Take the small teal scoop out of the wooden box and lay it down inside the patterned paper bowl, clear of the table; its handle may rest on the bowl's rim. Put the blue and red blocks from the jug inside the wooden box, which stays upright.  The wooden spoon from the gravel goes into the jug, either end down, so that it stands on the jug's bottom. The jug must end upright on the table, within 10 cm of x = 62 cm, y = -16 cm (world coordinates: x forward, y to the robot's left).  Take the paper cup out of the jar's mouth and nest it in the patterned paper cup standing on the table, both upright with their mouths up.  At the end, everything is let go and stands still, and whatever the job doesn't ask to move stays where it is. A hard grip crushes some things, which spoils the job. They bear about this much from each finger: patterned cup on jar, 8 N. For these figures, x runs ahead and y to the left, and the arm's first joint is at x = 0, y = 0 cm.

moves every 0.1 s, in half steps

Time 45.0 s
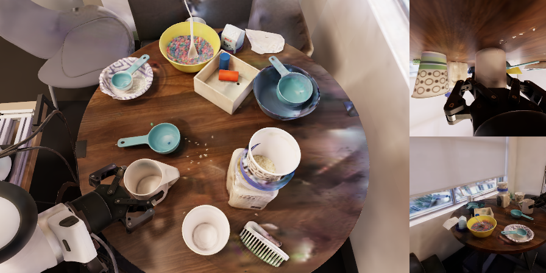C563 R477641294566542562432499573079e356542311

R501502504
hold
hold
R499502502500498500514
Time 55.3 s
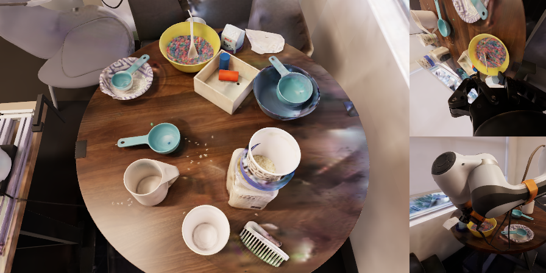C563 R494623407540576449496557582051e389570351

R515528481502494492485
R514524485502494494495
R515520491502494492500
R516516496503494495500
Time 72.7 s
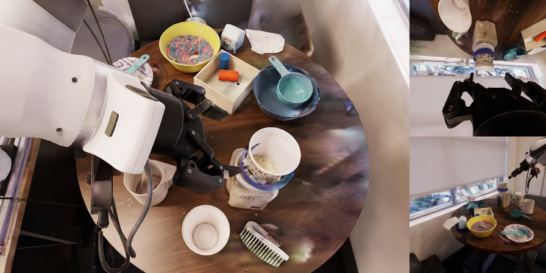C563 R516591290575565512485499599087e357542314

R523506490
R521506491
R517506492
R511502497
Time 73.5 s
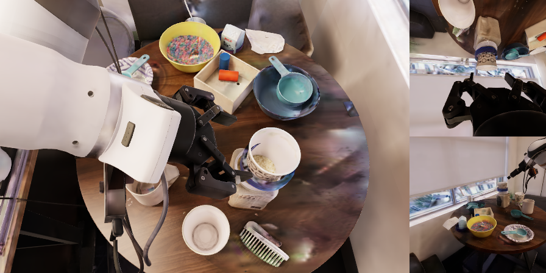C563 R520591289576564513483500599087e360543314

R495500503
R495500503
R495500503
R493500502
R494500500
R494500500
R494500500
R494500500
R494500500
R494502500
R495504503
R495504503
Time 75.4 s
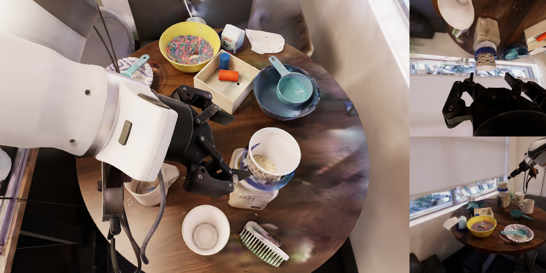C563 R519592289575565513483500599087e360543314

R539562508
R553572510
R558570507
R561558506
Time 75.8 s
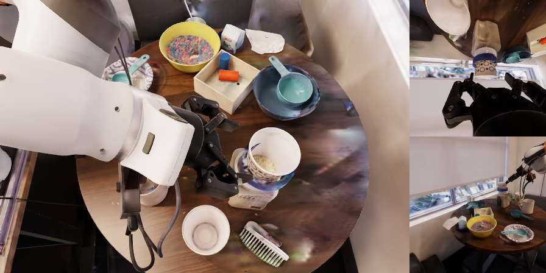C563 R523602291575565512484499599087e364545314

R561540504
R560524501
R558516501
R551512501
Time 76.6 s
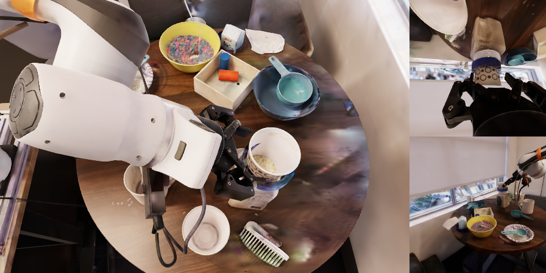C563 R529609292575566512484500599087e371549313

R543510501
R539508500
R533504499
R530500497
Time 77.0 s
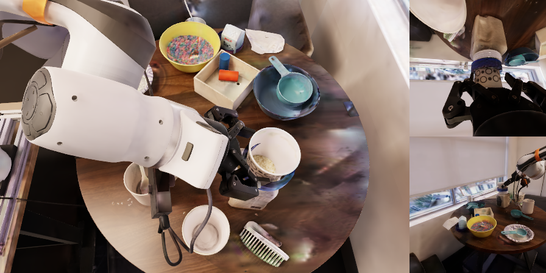C563 R531610292575566512484500599087e373550313

R528500497
R528498497
R523502498
R518502496
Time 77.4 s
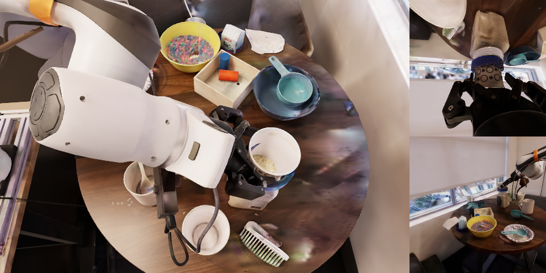C563 R534610293575565512484500599087e375551312

R511502497
R503500495
R499498498
R496496499
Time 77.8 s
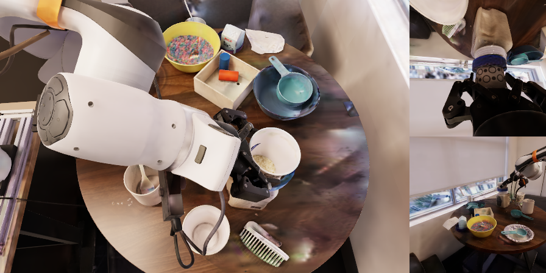C563 R535610292576564512483500599087e376552312

R494498500
R493500502
R493500502
R493500502
R493500502
R493500502
R494500500
R494500500
R494500500
R494500500
R494500500
R494502500
R494502500
R496502501
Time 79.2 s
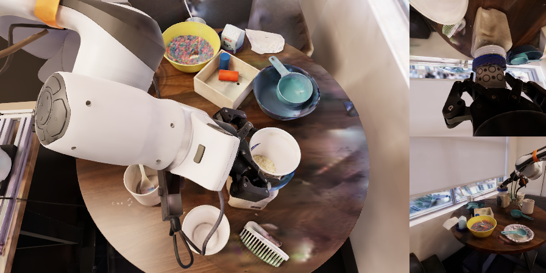C563 R535610292576564512483500599087e376552312

hold
hold
hold
hold
R500500500502500501491
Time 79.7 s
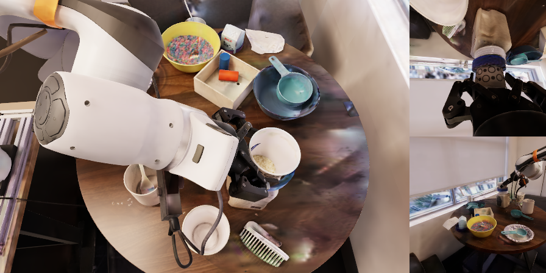C563 R534610292576564513483500599086e376551312

R500500500502500501491
R500500500502500501493
hold
hold
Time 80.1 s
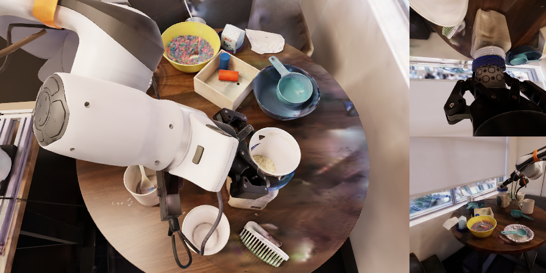C563 R534610292575565513483500599078e376551312

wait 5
R502488501
R504476501
R506436500
R511400499
R510370492
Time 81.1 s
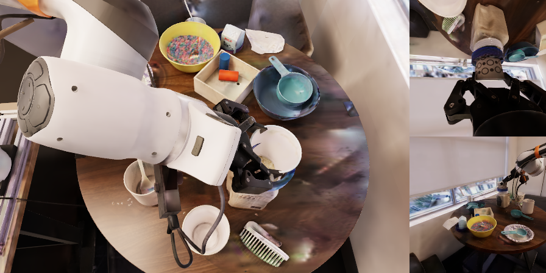C563 R534601292575564514482499598078e374550312

R509354490
R489392470499502498500
R469438453499500498500
R453478436499500498500
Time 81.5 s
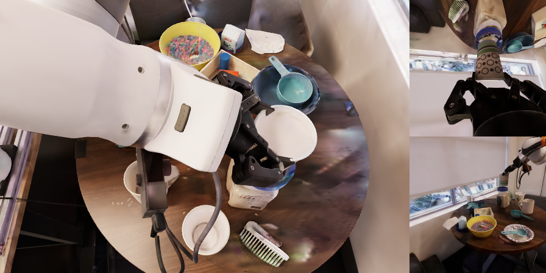C563 R532584289577563515481499598078e369548312

R462502449
R452512448499498498500
R443514450497496497500
R432514445497496495500
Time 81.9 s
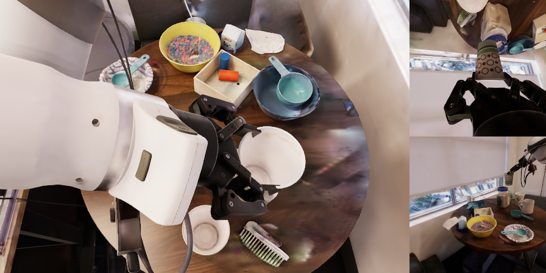C563 R525584280578561516481500598078e365546310

R443510458
R439516457499496498500
R437524456499496498500
R433530449499496496500
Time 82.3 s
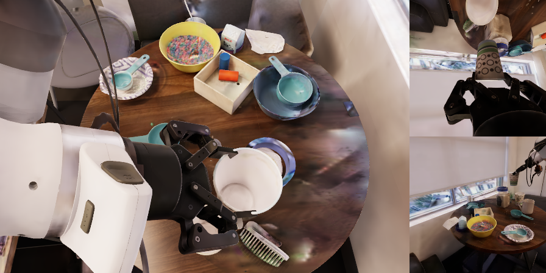C563 R517585272579559517479500598078e360544310

R445528457
R453536465
R465540476496498499500
R472542482
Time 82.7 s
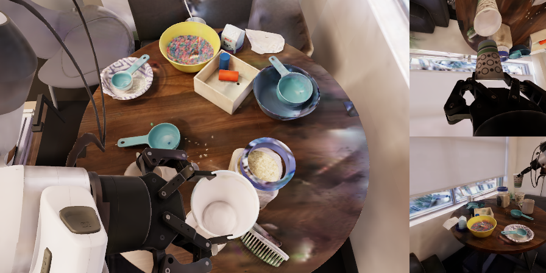C563 R511590267579558518477500597078e356543310

R475540483
R480532482
R485528486
R489524487499500498500
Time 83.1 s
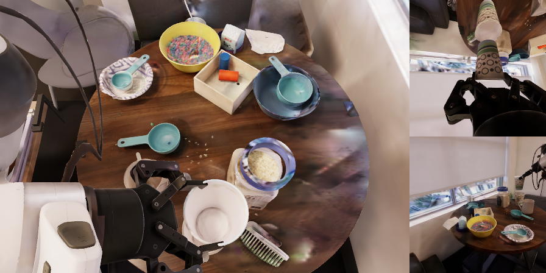C563 R509595265579558519476500597078e356542309

R492522490
R492522490
R494522490
R497520489
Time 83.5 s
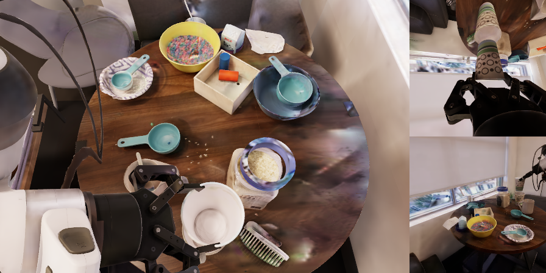C563 R508598265579558520475499597078e356542309

R499514489
R499510487
R501506488
R501504488
R501504488
R501504488
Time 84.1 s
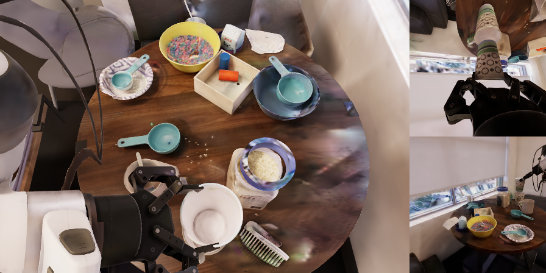C563 R507599265579558520475500597078e356542309

R501504488
R502504492
R503504497
R502502499
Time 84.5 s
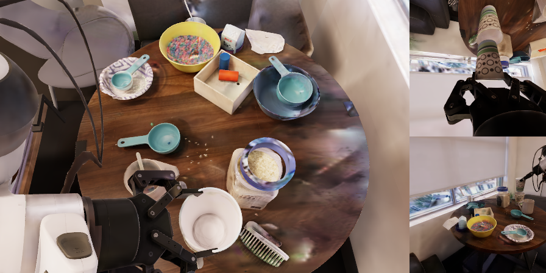C563 R507599264579558519476501597078e356542309

R504502501
R503502503
R503502503
hold
hold
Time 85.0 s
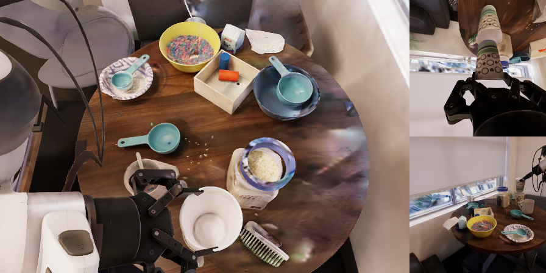C563 R507599264579558519476501597078e356542309

hold
hold
R499528504501500504500
R497554510502500507500
R497578510502500507500
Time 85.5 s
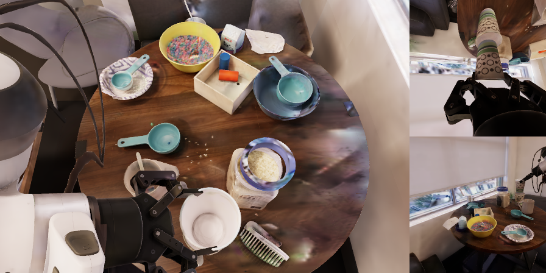C563 R507603265578559519477500597078e357543309

R498586506
R499566502
R500556500
R501542502
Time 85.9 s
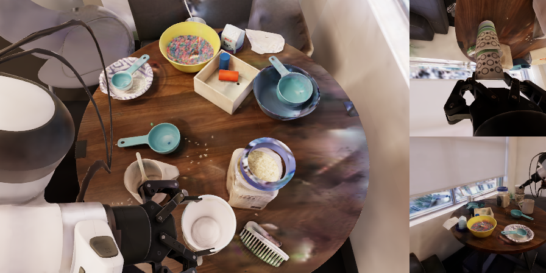C563 R507615265577560519477499597078e360544308

R501536502
R501532504
R501520504
R503516505
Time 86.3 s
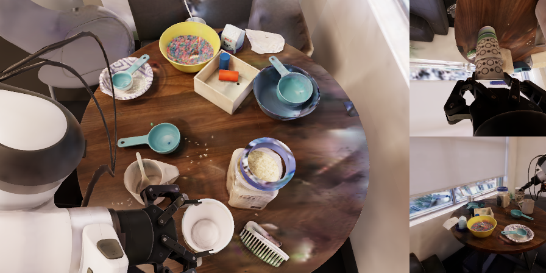C563 R507620265577560519477499597078e361545308

R503512505
R503514505
R503516505
R503518505
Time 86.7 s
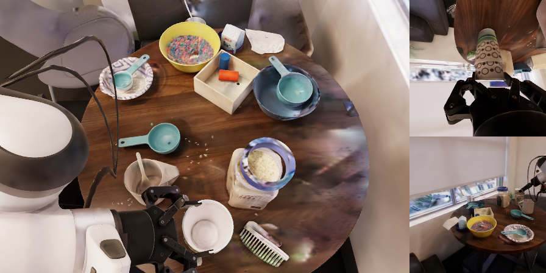C563 R507622265577560519477499597078e362545307

R503516503
R503510503
R501504502
R501500502
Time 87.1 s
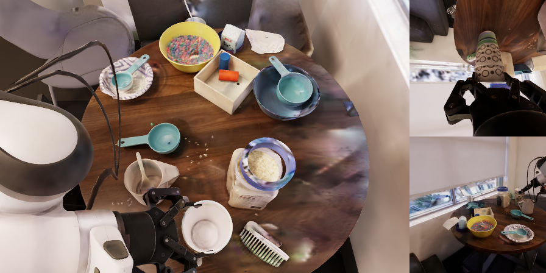C563 R507624265577560519477499597078e363545307

R501496504
R501496504
R501496504
R501496502
hold
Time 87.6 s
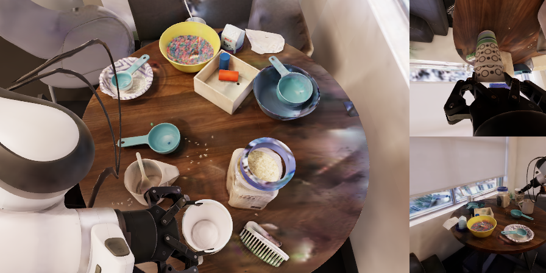C563 R507624266577560519477499597078e363545307

hold
R499498498
hold
hold
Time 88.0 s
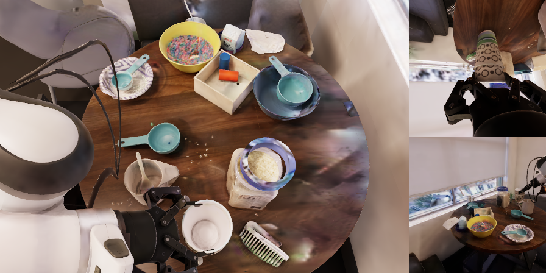C563 R507624265578560519477499597078e363545307

hold
hold
R499498502500500500509
R500498500500500500509
R500498500500500500507
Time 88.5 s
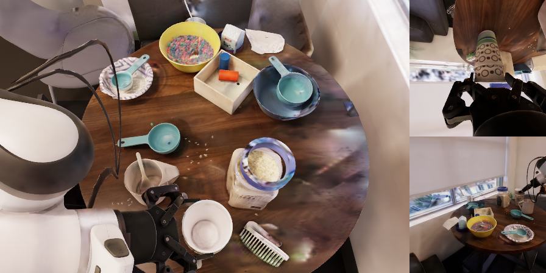C563 R507624265578560519477499597087e363545307

hold
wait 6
R483478495
R463460492
R441424487
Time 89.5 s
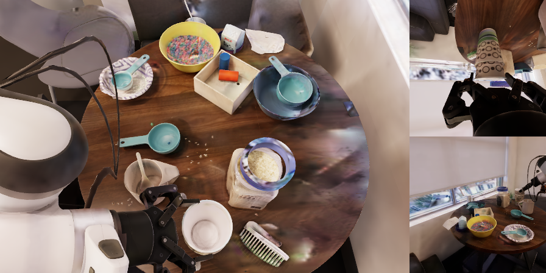C563 R506620264578559518477501597087e361544308

R421398487
R421386494
R428386500
R443412506505500505500
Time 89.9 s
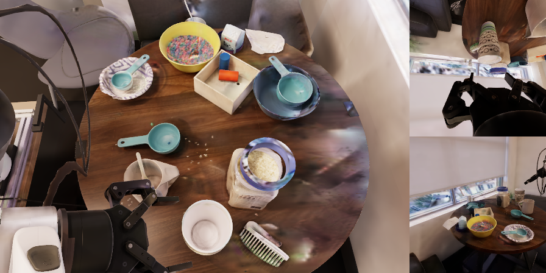C563 R499604261579558518477502597087e351541310

R455440507505500505500
R469476506504500507500
R478502505504500507500
R484516504504500507500
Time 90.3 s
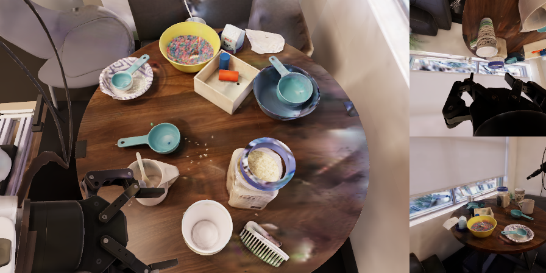C563 R495594262580558518477502597087e345540312

R489518503504500507500
R489516503504500507500
R489512501504500507500
R491510502
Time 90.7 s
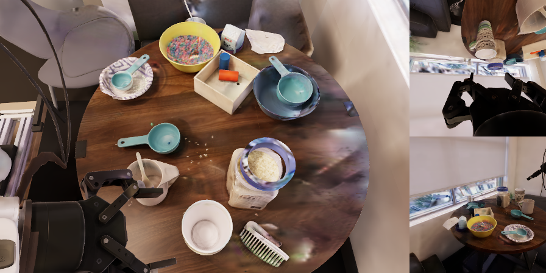C563 R494596262578559519477500597087e345540312

R494506500
R498502501
hold
hold
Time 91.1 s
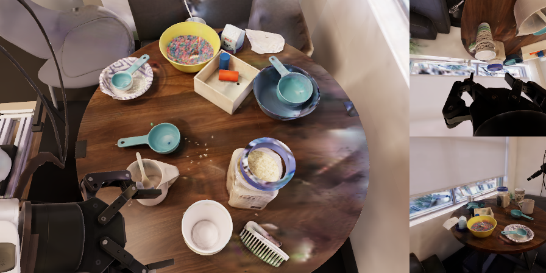C563 R493597262577560519477499597087e345540312

hold
hold
hold
hold
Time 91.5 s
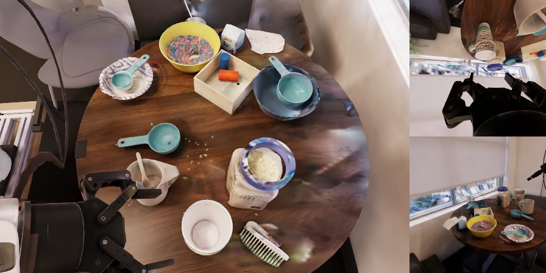C563 R493597262577560519477499597087e345540312

hold
hold
hold
hold
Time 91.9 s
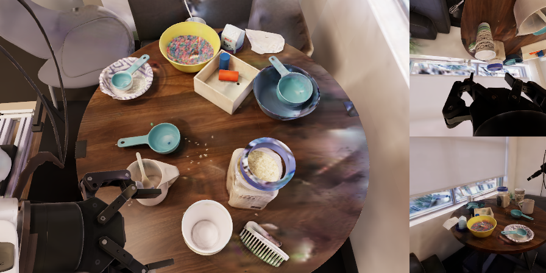C563 R493596262578560519477499597087e345540312

hold
hold
hold
hold
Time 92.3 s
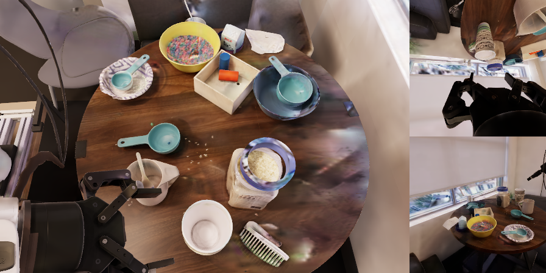C563 R493596262577560519477499597087e345540312

done
